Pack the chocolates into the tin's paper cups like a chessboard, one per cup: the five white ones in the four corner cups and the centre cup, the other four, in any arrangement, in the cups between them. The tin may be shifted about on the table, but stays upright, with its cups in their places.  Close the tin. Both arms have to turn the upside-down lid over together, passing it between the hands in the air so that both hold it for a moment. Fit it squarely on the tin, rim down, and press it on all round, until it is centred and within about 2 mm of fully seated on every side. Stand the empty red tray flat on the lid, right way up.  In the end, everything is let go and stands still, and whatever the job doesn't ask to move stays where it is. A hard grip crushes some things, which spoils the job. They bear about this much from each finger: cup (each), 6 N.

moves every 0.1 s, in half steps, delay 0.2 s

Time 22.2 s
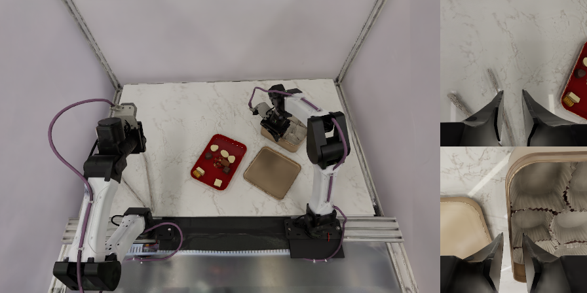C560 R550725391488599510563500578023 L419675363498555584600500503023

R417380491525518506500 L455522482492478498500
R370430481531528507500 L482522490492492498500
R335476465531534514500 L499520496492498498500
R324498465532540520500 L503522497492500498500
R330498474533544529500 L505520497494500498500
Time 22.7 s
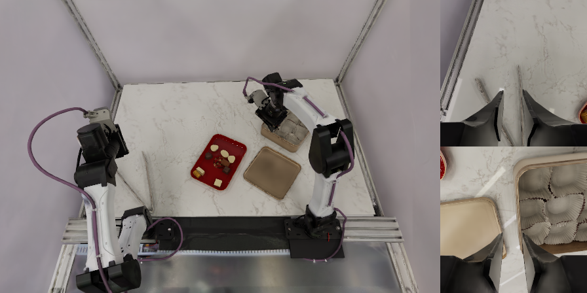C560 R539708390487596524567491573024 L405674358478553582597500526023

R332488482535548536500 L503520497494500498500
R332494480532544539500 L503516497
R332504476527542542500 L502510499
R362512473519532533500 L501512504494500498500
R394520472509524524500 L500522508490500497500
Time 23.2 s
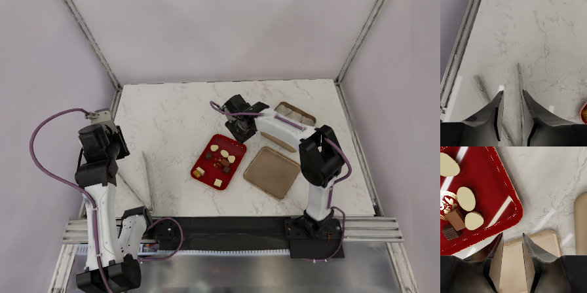C560 R511712381482591538579490560024 L405676358479555581597500526023

R437518487504516514500 L500520508490500497500
R466520496502512507500 L498516506492500498500
R483514501501508502500 L499508502
R487510502502506501500
R487508502
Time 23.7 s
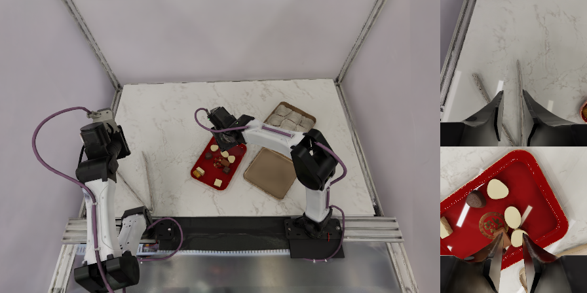C560 R493714376475585546587499550024 L405679359480559578597499526023

R487508502
R487506500
R488502498
R491494502
R494492505
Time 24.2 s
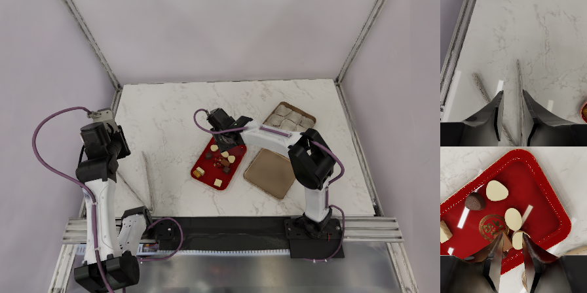C560 R493716376476585546588499548024 L405679359480559578597499526023

R496492505
R496492505
R496492505
R497494503
hold
hold
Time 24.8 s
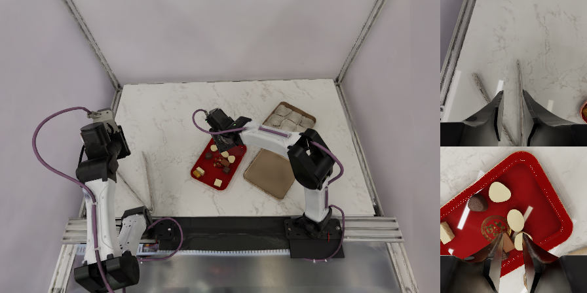C560 R492716376476585547588498548024 L405679359480559578597499526023

hold
R495522509503498503519
R490544520506498506519
R494568519505498506513
R505588512
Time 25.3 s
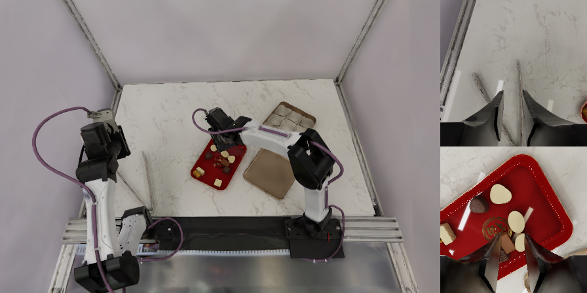C560 R491715377474584548588499548035 L405679359480559578597499526023

R512586502497498497500
R513574498497498495500
R516548496
R518532495497498495500
R518520495
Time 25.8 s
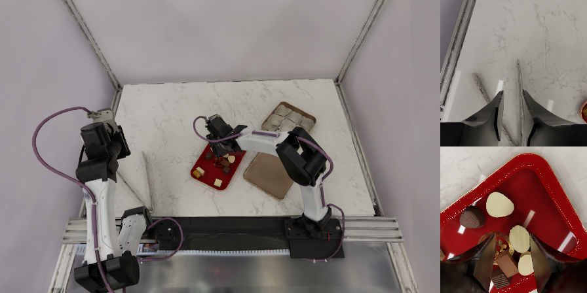C560 R489728378474584548588500548042 L405679359480559578597499526023

R517518493495498494500
R517518493495498494500
R517518493495498494500
R517518493497498495500
R517518493497498495500
R517518493497498495500
R515516492495498496500
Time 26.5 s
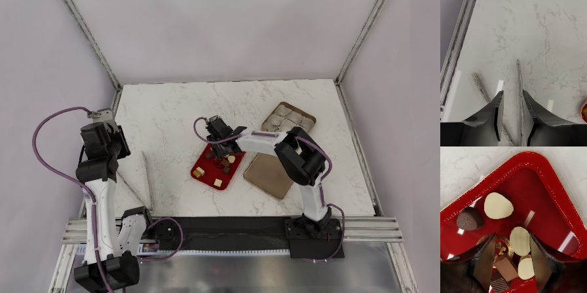C560 R490729378474583549588499548042 L405679359480559578597499526023

R512514489495496496500
R505508491494496498500
R500502494
hold
hold
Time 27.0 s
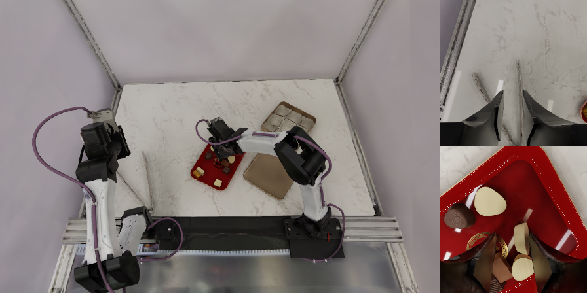C560 R492732377475584548588498548042 L405679359480559578597499526023

R499496502
R499496504
R496494505
R496494505
R496494505
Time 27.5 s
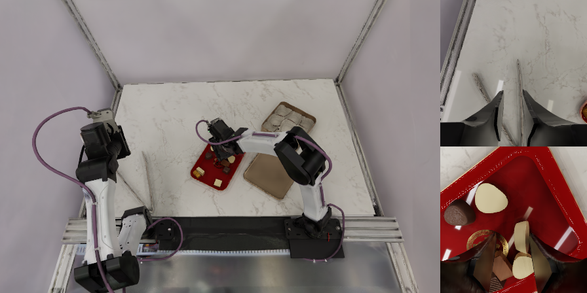C560 R492732377475585546587498549042 L405679359480559578597499526023

R496494507
R496494507
R496494507503502503476
R496494505502500501476
R497496503502500501483
R498496501
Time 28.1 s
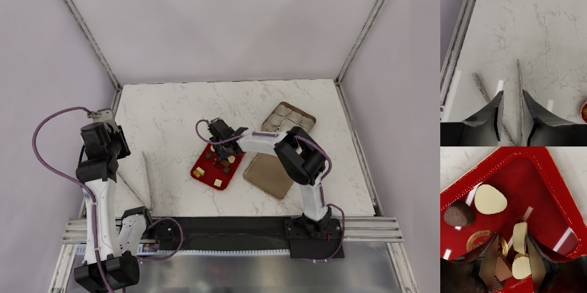C560 R492732377475585546587499549028 L405679359480559578597499526023

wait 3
R498456501503500503500
R497412503506500506500
R510366503505504506500
R524326503503508505500
R564348536503530509500
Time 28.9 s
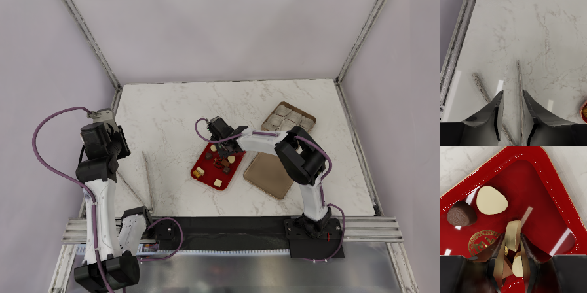C560 R492729377476585546587498549019 L405679359480559578597499526023

R606394565502550513500
R645458582495564511500
R657492588489570509500
R650506583489570509500
R640514584488570511500
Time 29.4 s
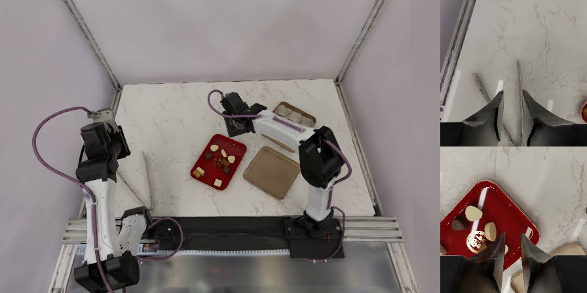C560 R505708390480582554596504529019 L405679359480559578597499526023

R634512589492570512500
R633512593494572513500
R636508589496572513500
R634498589498572512500
R633500593502572513500
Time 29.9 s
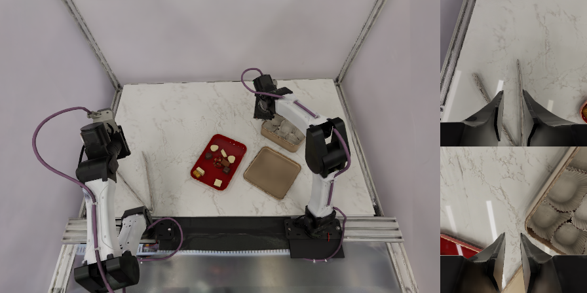C560 R534709410499584555598510486019 L405679359480559578597499526023

R633508593502572513500
R611524575501560511500
R589536558500548508500
R549530525498530506500
R520516508499518504500
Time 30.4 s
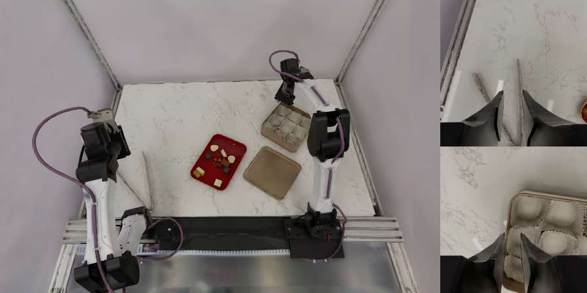C560 R560710430515582554584518449019 L405679359480559578597499526023

R502500499501510502500
R498494499501508502500
R498494499502506501500
R498494499502506501500
R498494499
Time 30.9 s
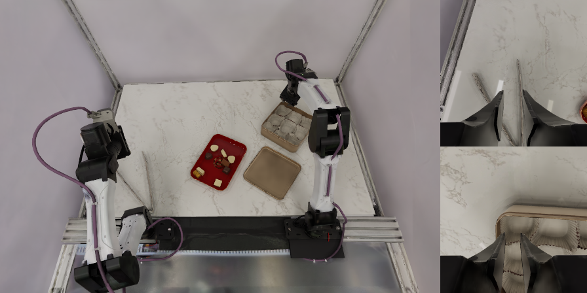C560 R565714432518583552579519442019 L405679359480559578597499526023

R499494498
R498496499
R497496497
R496496499
R497496497
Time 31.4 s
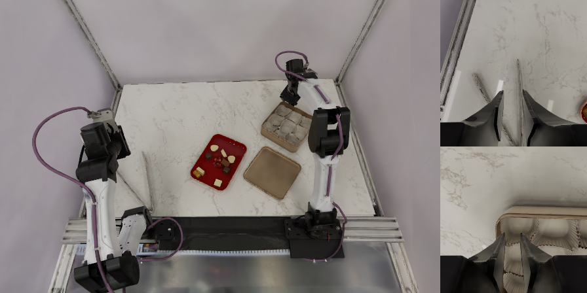C560 R565714432520583552577520439019 L405679359480559578597499526023

R497496497
R499496498
hold
hold
R480468483502490499524
R461438469507482498524
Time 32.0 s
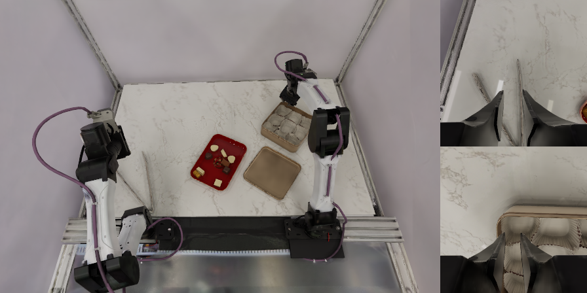C560 R565714432520583552577520439019 L405679359480559578597499526023

R419440442508462494517
R388448422507444492500
R367472409503432489500
R359492413503428489500
R363506414501428490500
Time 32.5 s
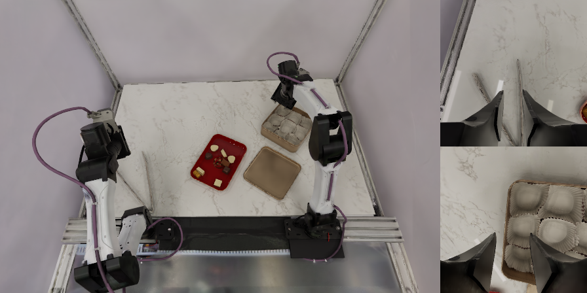C560 R553706422514582556586518452042 L405679359480559578597499526023

R365506413501428490500
R365506415505428491500
R363508414507430492500
R364514411505430491500
R364518411505430491500
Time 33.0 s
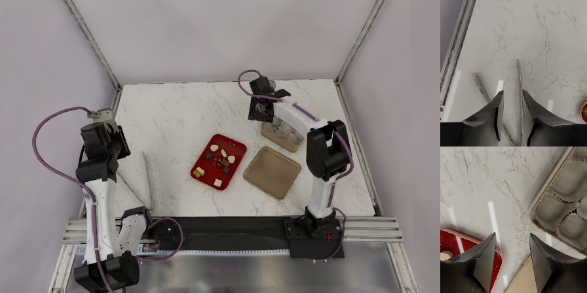C560 R526708402496583556599509493042 L405679359480559578597499526023

R369530410501430490500
R372540407498432487500
R392534423497442491500
R411534442497454491500
R448534472495470494500
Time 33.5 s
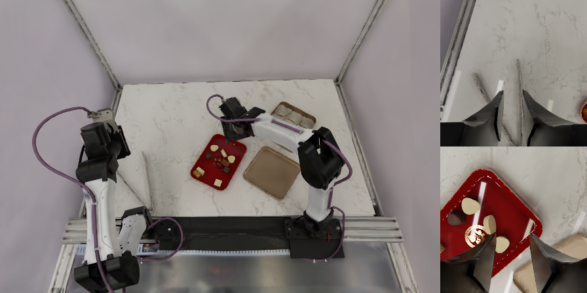C560 R500711382480584551594502534042 L405679359480559578597499526023

R470526495497484497500
R484516505498490499500
R487512509499492502500
R485514508499492502500
R485514508498494501500
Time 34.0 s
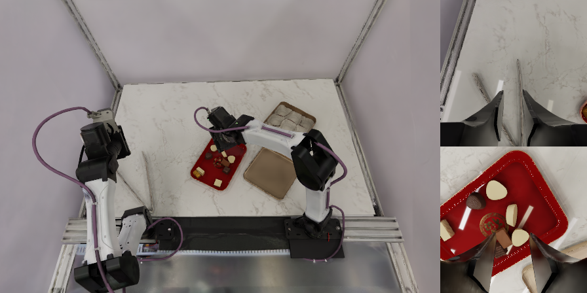C560 R493713376476585547588499547042 L405679359480559578597499526023

R487512509498494501500
R489510507
R496502505
R497496503
R499496504
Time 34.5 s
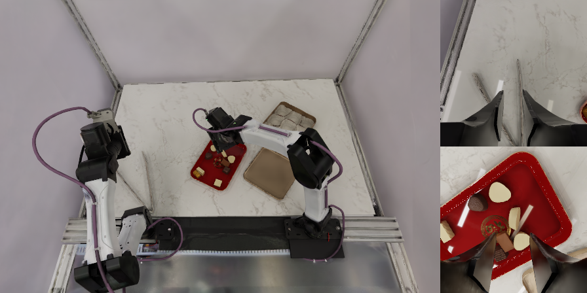C560 R492716376475586545587499550042 L405679359480559578597499526023

R499496502
hold
hold
hold
R500514508503508503489
R497528516505516504489
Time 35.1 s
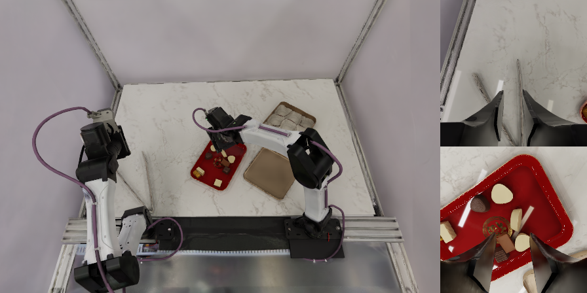C560 R491715377474585545586500550042 L405679359480559578597499526023

R502548515502520501491
R513572506497522497500
R520570498494520494500
R521552494495516494500
R516528496499512496500
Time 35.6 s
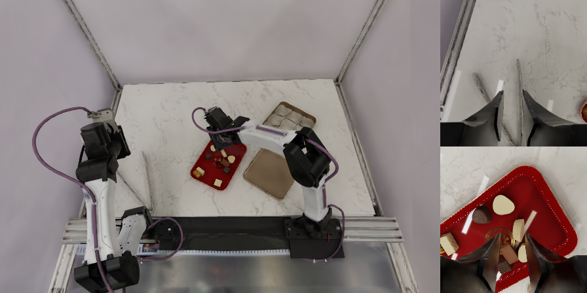C560 R489719379474584548588501547031 L405679359480559578597499526023

R515518498501510496500
R518518495499508496500
R519520493497508495500
R517518493497508495500
R509508497499506498500
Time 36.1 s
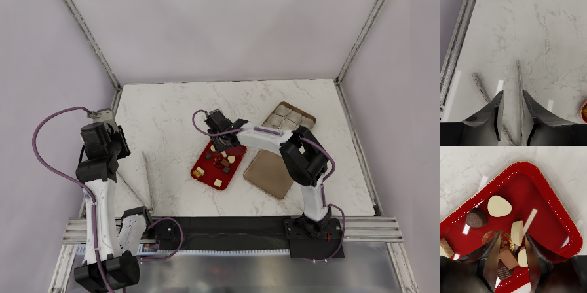C560 R490722379476584548590501544031 L405679359480559578597499526023

R507504498
R504502499
hold
hold
R495510503502498501500
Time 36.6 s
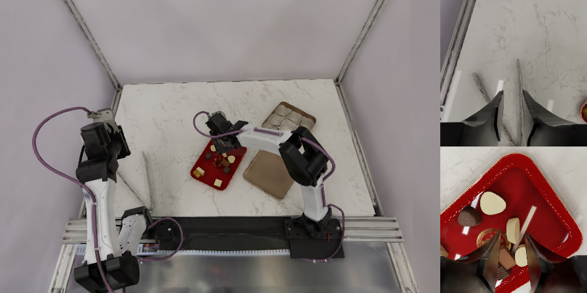C560 R491724379479585548591500541031 L405679359480559578597499526023

R492520506503498503500
R494534505
R497542503500498500500
R498534501
R498522499499498498500
R498508501
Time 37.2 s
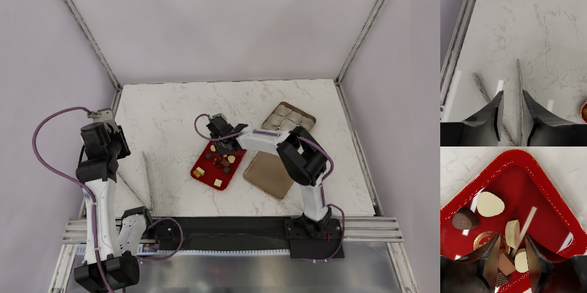C560 R492728378479585549592500540031 L405679359480559578597499526023

R498504501
R499504504
R497504503
R497504503
R498504501
R497502503
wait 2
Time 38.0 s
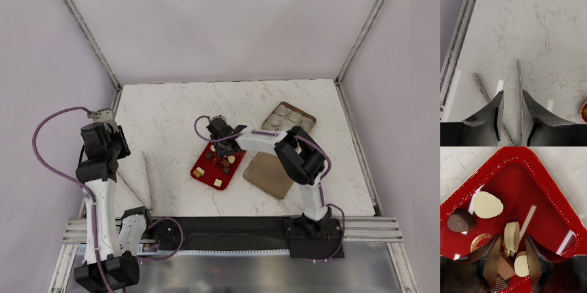C560 R492730378479585548592500540031 L405679359480559578597499526023

R497498503
R497496503
R497496503
R498496501
R498496501
R498496501500498500477
R498496501500500500477
R498496501499500502485
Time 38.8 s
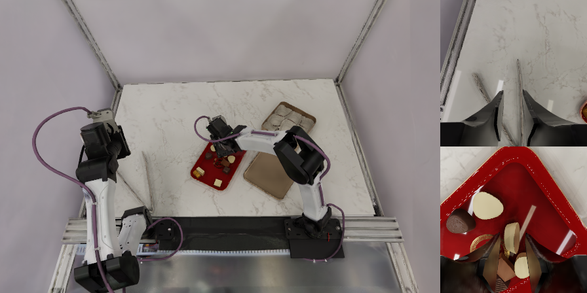C560 R492730378479585548591499541027 L405679359480559578597499526023

R498496501499500502493
R500498500500500500493
R498498499500500500493
R498454501503500505490
R497410503506500508490
R515368500503504503490
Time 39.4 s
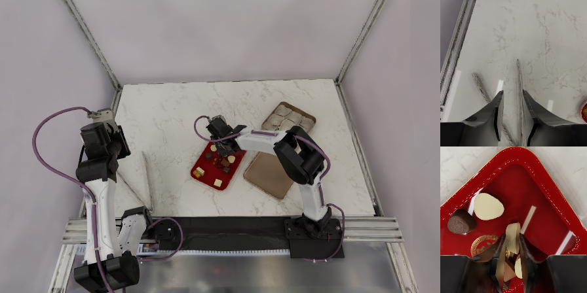C560 R491730379479585548591500541016 L405679359480559578597499526023

R531332495500508500490
R573352526501526502490
R618398559499546502490
R660480578491562495490
R671530583485570489490
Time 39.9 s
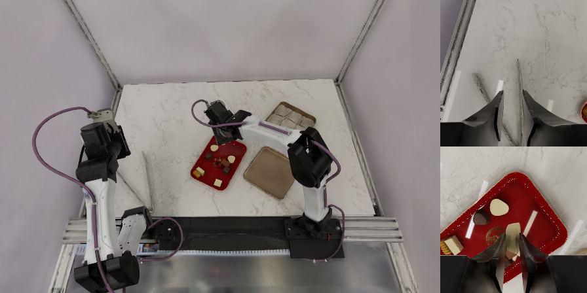C560 R492708383477582552593502538016 L405679359480559578597499526023

R660532580486568490490
R648528578490566493490
R648516578493566496490
R650506579495568496490
R651502579495570496490
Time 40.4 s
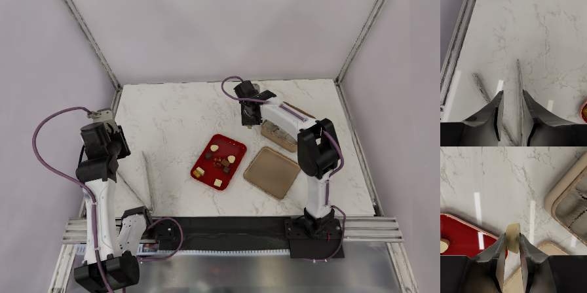C560 R522710402502585552600499499016 L405679359480559578597499526023

R651504575493570496490
R646508571493568496490
R644510569493566496490
R617516561497556497490
R593522551499544498490
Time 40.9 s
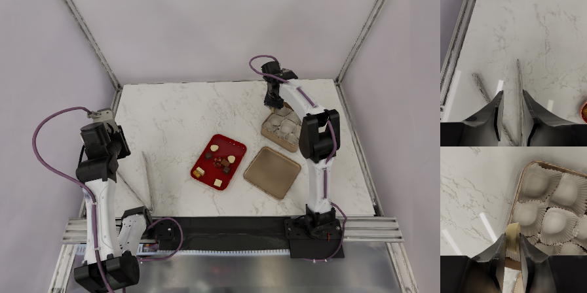C560 R550709423522585548591500459016 L405679359480559578597499526023

R555522519496530499490
R528514498494518498490
R509506484494510498490
R505500485496508499490
R506500487499508498490
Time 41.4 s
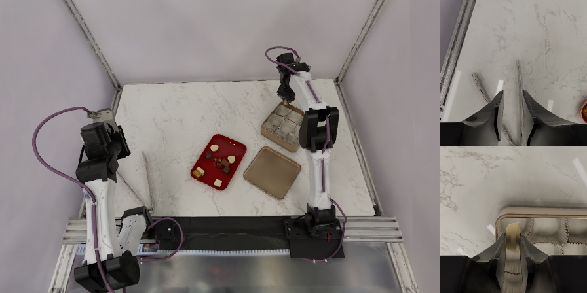C560 R565712433531585543581500441016 L405679359480559578597499526023

R506500487499508498490
R503500489499506498490
R503500489
R501500490
R498498491
